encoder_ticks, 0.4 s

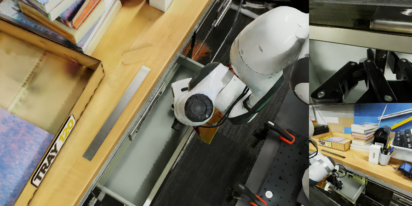R joints 3 27 -5 -137 -82 166 77, 477 -6 126, 21 -28 -94, 1 96 -29, 24. Camera 316 446 1300, 20 -34 -92, -86 -51 0
2086,2358,1986,490,1114,3936,2923,24

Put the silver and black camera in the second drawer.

2103,2380,1967,520,1111,3931,2933,0
